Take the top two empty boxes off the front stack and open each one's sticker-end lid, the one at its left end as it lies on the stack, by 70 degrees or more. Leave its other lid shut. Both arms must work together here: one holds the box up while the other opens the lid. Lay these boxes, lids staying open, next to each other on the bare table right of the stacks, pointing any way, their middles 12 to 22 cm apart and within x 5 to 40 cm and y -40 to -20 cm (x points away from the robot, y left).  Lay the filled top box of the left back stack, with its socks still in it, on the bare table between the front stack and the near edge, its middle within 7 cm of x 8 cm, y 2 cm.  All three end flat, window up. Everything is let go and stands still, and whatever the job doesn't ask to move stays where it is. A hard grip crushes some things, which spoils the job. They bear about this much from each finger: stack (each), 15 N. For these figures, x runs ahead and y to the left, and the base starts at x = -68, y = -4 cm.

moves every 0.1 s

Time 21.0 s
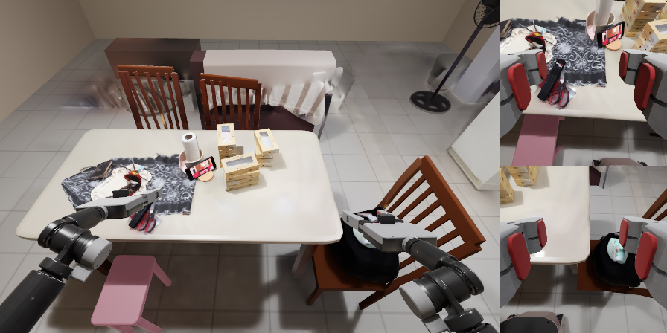C548 R602690360502569572600499498105e604624225 L397689382501569573600497502105e393622247 E500548

B505500501
R497504497 L496495503 B510499507
R497504497 L495495503 B515499512
R498504496 L496495503 B518499513
R498504496 L496496502 B519499515
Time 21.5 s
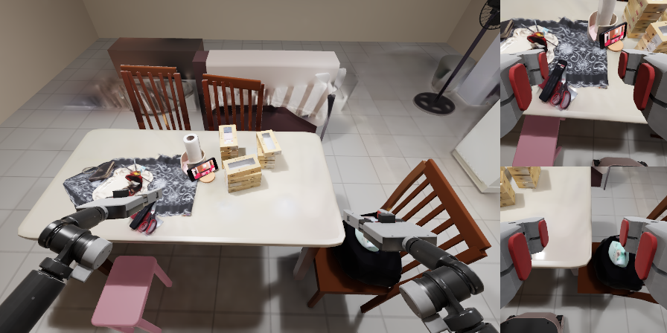C548 R600690360502569573600499498106e602624225 L396689383501569573600497502104e391622247 E500548

R497504496 L496495503 B519499516
R498502498 L497497502 B519498516
R499502499 L498498501 B519498516
B519498516
B519498516
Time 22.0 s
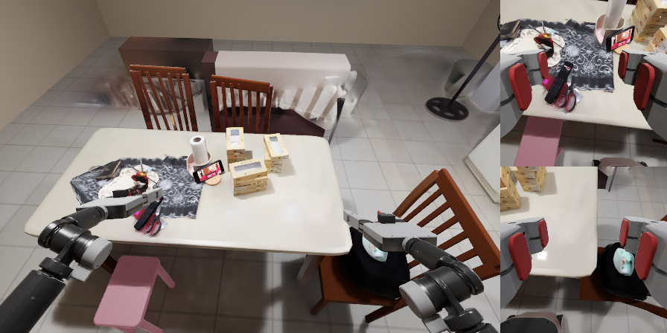C549 R603695357502569572600499498106e606629222 L398694379501569573600497502104e394627244 E500548

B519498516
B519498516
B519498516
B519498516
B518498516
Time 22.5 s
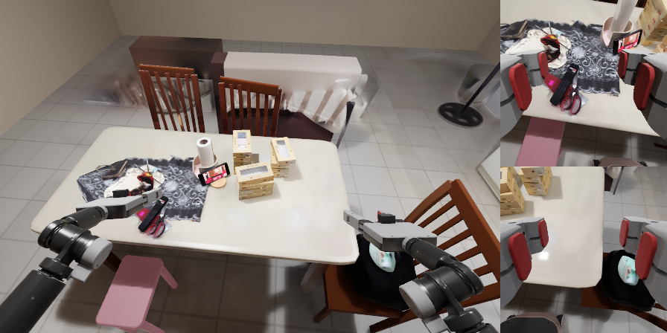C548 R602689363501569572600499499106e605623228 L397687384500569573600497503104e393621249 E500548

B518498516
B518498516
B519498516
B519499516
B519499517
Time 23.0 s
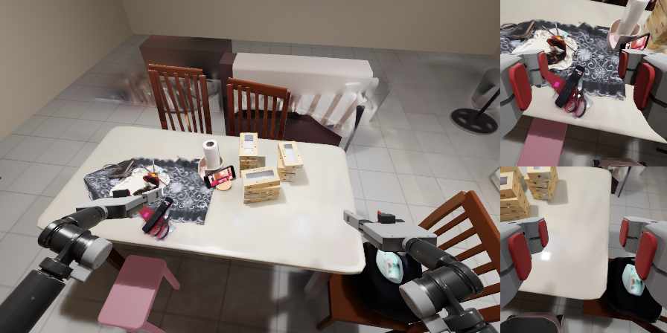C549 R606688361501569572600499499106e609622226 L401686382500569573600497503104e397620246 E500548

B519499517
B519499516
B519500516
B519500516
B519500516
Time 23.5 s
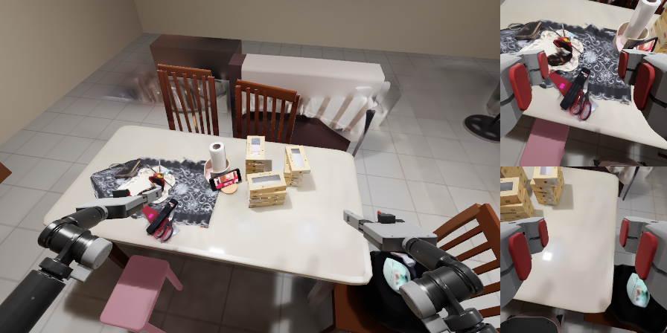C548 R606690365500569572600499500106e611624230 L401688383499569573600497504104e399622248 E500548

B519500516
B519500516
B519500516
B519500516
B519500517
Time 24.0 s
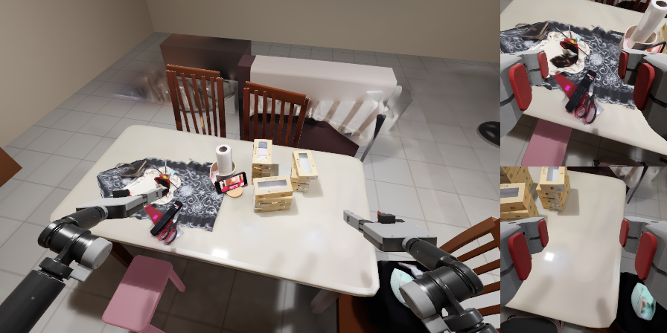C548 R601687358501569572600499499106e604621223 L396685379500569573600497503104e393619243 E500548

B519500516
B520500517
B520499516
B520499516
B519499517
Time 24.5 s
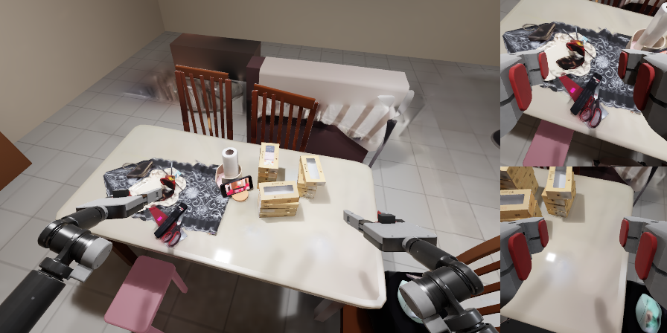C548 R602690362501569572600499500106e606624227 L397688382500569573600497504104e394622246 E500548

B519500517
B519500517
B519500516
B519500516
B519500516
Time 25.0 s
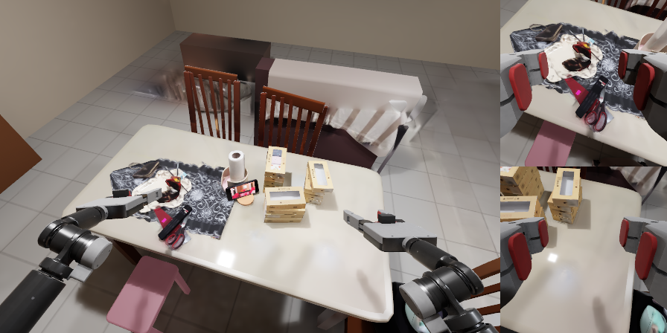C548 R601691361502569572600499498106e603625226 L397689384501569573600497502104e392623249 E500548

B519500516
B519500517
B519500517
B519500516
B520500516
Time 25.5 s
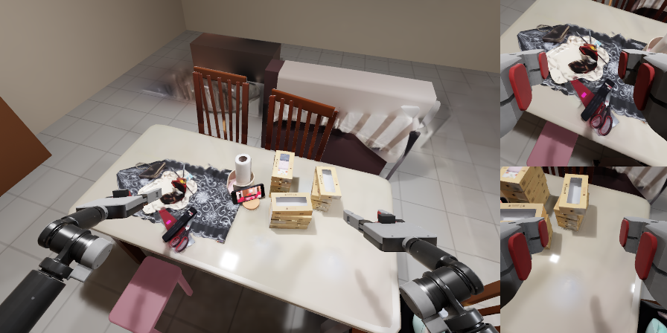C547 R604686364502569572600499498106e606620229 L399684387501569573600497502104e395618251 E500548

B520500516
B520499516
B519499516
B519499516
B519500516
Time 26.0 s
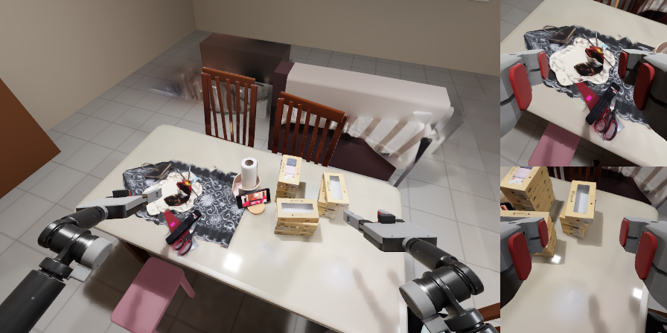C549 R603691361501569572600499499106e606625226 L398689381500569573600497503104e395623246 E500548

B519500516
B519500516
B519500516
B519500516
B520500517
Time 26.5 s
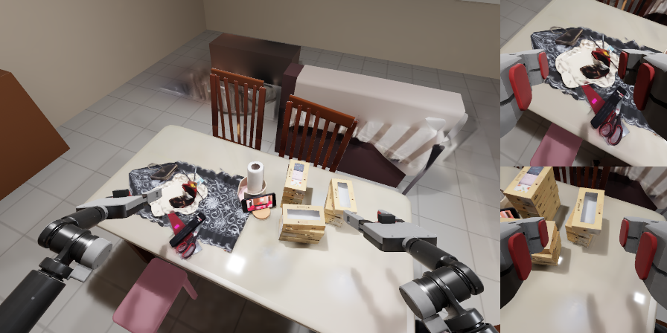C548 R602689362502569572600499498106e604623227 L397687384501569573600497502104e393621249 E500548

B520500517
B520499517
B519499516
B519499516
B519500516
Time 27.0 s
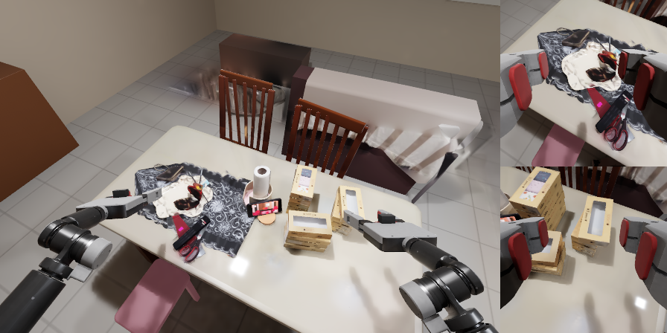C548 R599689363501569572600499499106e602624228 L394688384500569573600497503104e391622249 E500548

B519500516
B519500516
B519500516
B520499516
B520499516
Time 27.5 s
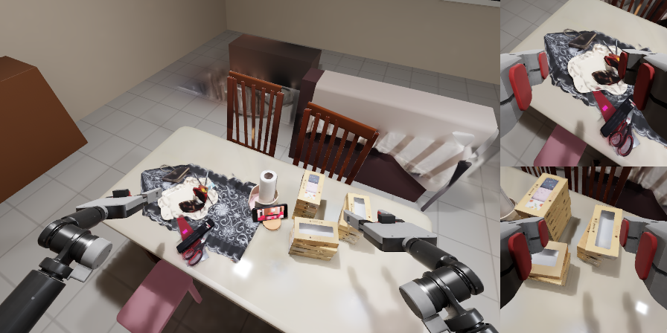C548 R602690361501569572600499499106e606624226 L397688381500569573600497504104e395622245 E500548

B520499516
B519500516
B519500516
B519500516
B519500516
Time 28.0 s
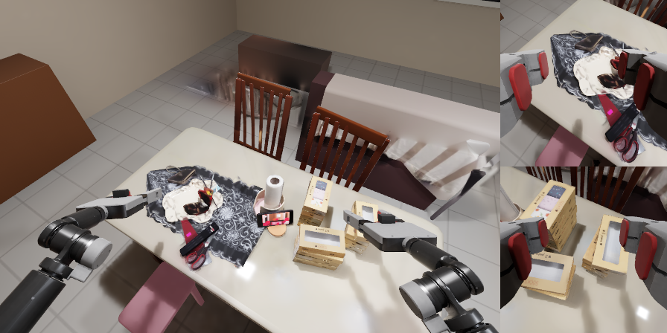C549 R605689363501569572600499500106e609623228 L400687382500569573600497504104e397621247 E500548

B520499516
B520499517
B520499517
B519499516
B519500516
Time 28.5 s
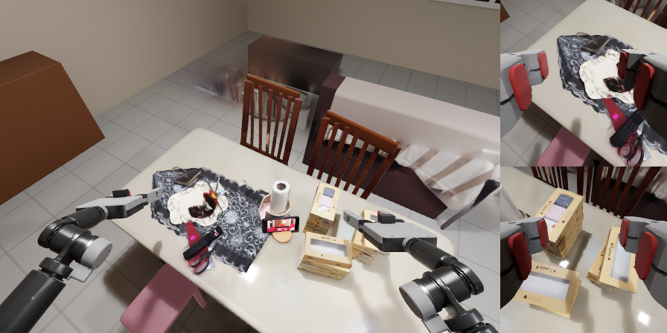C549 R602690361502569572600499498106e604624226 L397689383501569573600497502104e393623247 E500548

B519500516
B519500516
B520500516
B520499516
B520499516
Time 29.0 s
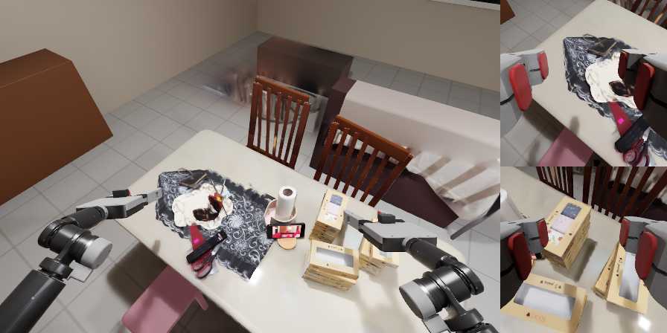C548 R604691361502569572600499498106e606625226 L399689383500569573600497503104e395623247 E500548

B519499516
B519499516
B519500516
B519500517
B520500517
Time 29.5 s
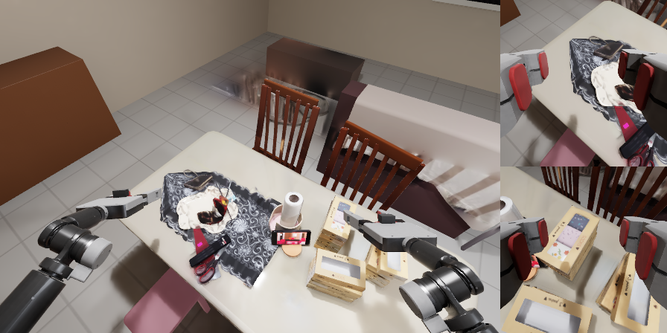C549 R601693361501569572600499499106e605627226 L396692380500569573600497504104e394625245 E500548

B520499516
B520499516
B520499516
B519499516
B519500516
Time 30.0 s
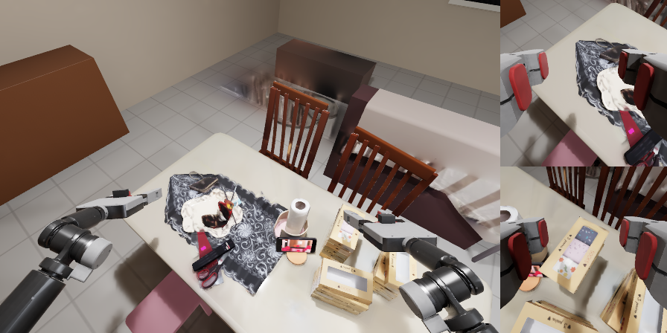C549 R602686360501569572600499499106e605620225 L397685380500569573600497503104e394619245 E500548

B519500517
B514500512
B510500508
B505500504
hold
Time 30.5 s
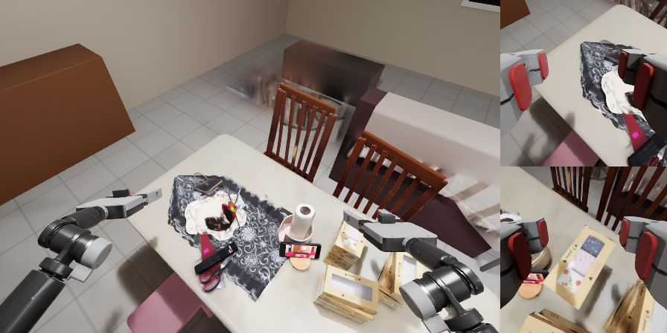C548 R604691363501569572600499500106e608625228 L399689383500569573600497504104e397623247 E500548

hold
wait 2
R500502497499502502500e500500499
R498508489497507508500e498500496
R496514480495513515500e494500491
R493519472494519520500e492499488
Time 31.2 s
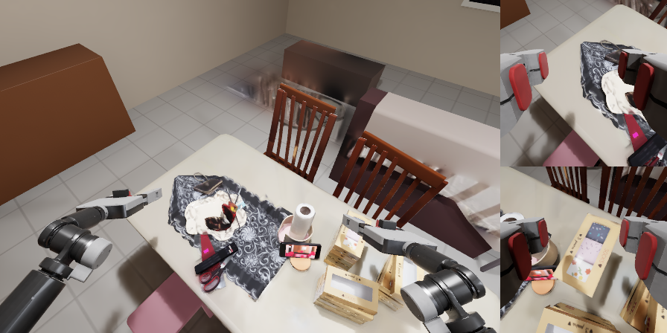C548 R603696357499573568598515485106e607625226 L399689383500569573600497504104e397623247 E500548

R492521466492523523500e491499486
R490522464491523524500e491498487
R489520465491523523500e491498487
R490516468492521519500e492498488
R491512475494517515500e494498490
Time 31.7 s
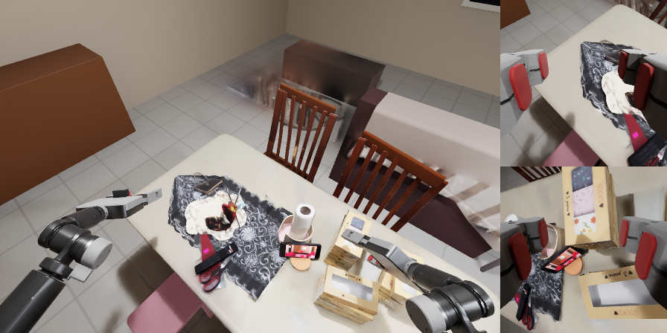C548 R598706339494581558569545444106e602624219 L399689383500569573600497504104e397623247 E500548

R495507485496510509500e496499495
R498502495498503503500e498500499
hold
hold
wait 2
R499501497500502501500e499499498
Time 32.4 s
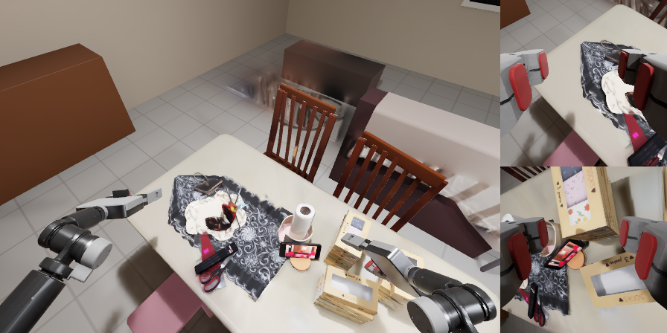C548 R597708336493583555562547438106e601624218 L399689383500569573600497504104e397623247 E500548

R497504491498506505500e498499496
R494507483495511510500e496499495
R490509477493516514500e495498493
R488511472492520516500e494497490
R486511468491523517500e493497488
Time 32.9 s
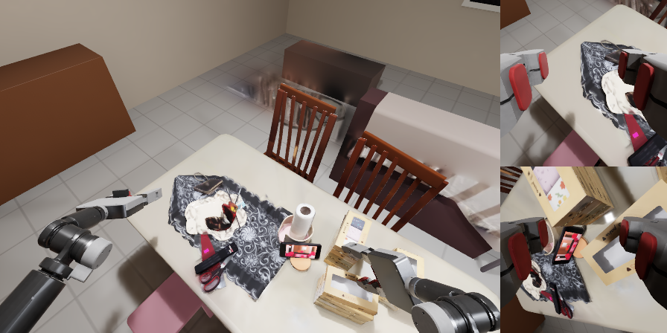C548 R592712325488586549530550419106e599623214 L399689383500569573600497504104e397623247 E500548

R484511465489524518500e492496489
R483509465489524518500e492496490
R483507467489523516500e493496489
R484506470489521514500e494496491
R487504475491518512500e494496492
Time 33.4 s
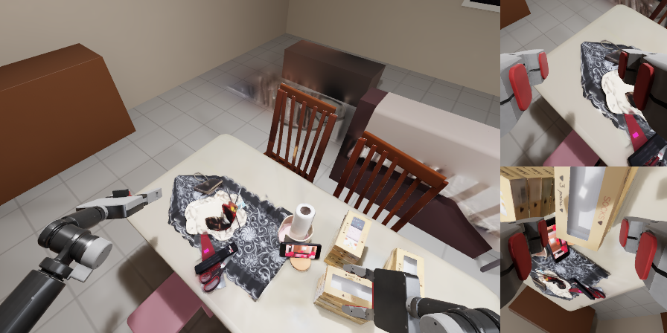C548 R584716307479590538478533408106e595621209 L399689383500569573600497504104e397623247 E500548

R490502481494513509500e496497493
R494501489496508505500e498498496
R498501496498503501500e499500499
hold
hold
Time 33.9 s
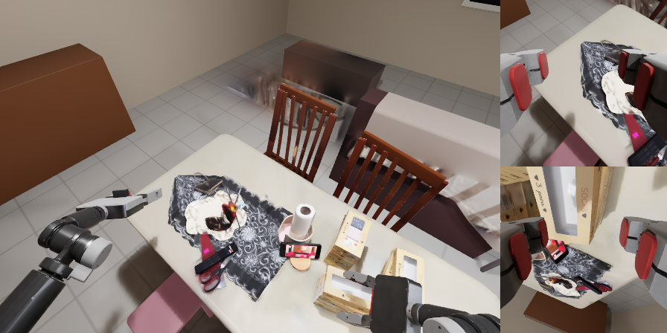C548 R582717303477591535466527410106e595621208 L399689383500569573600497504104e397623247 E500548

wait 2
R500506506500499501500e506503508
R504518520498498501500e516509527
R511525531497499501500e522512542
R514517529e518508534
R508507514e508503516
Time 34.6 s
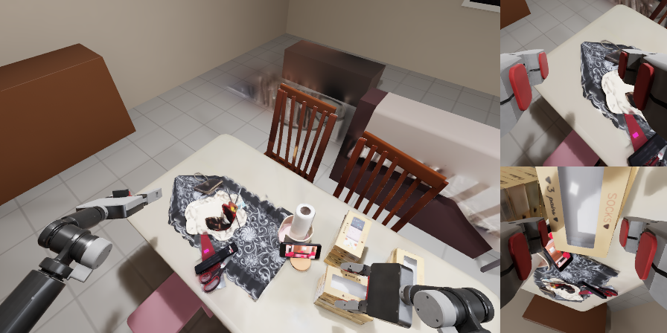C548 R584725313475591532466523409106e601624220 L399689382500569573600497504104e397623247 E500548

R501501503
hold
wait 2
R501501501497500501500
R502503501495500501500
R502502503496500501500
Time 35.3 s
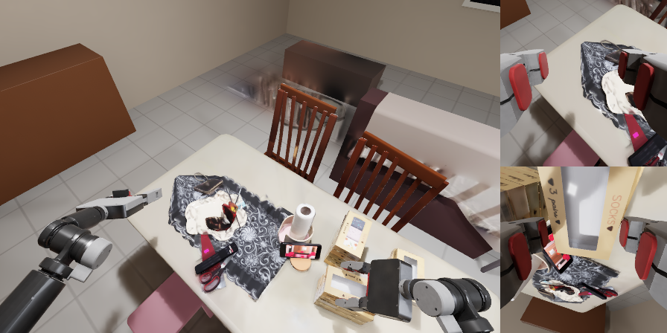C548 R585726314474592529466519408106e603625225 L399689383500569573600497504104e397623247 E500548

R502502502496500502500
R502502502496500502500
R502501502497500501500
R502501502497500501500
R501501502497500501500
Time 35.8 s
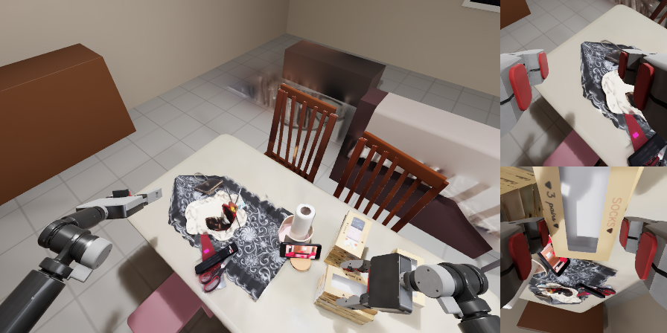C548 R585727315471593522466512407106e606625232 L399689383500569573600497504104e397623247 E500548

R501501502497500500500
R501502501497500501500
R501502502497500501500
R501502501497500501500
R500501502497500501500
